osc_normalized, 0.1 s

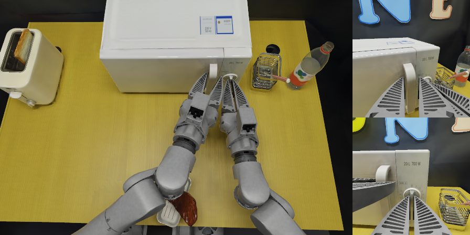R 531 -229 137, 97 6 -22, 6 -100 -1, 8. L 526 -166 182, 89 -33 -31, -35 -94 0, 34. Base. Camera 205 -84 797, 31 4 -95, 2 -100 -3

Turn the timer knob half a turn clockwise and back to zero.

[-0.002, 0.006, -0.007, -0.005, 0.003, 0.003, 0.89, 0.000, 0.000, 0.000, 0.000, 0.000, 0.000, 0.40, 0.000, 0.000, 0.000]
